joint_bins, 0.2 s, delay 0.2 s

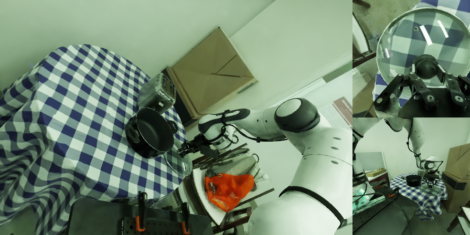R joints -25 51 -5 -104 4 155 -34, 541 -304 49, -3 -1 -100, -6 100 -1, 49. Camera 3 490 621, 63 -63 -45, -15 -67 73

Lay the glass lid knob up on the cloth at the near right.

130 128 127 127 130 130 128 23
